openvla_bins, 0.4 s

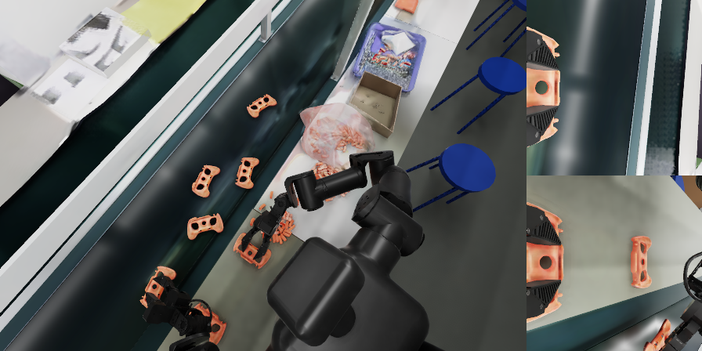R -49 293 933, -45 83 32, -83 -52 19, 43. L -383 393 858, -75 -8 66, 38 -87 32, 43. Camera 1018, 0 -34 -94

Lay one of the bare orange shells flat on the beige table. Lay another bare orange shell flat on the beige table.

128 130 133 128 128 128 67 128 128 128 128 128 128 67
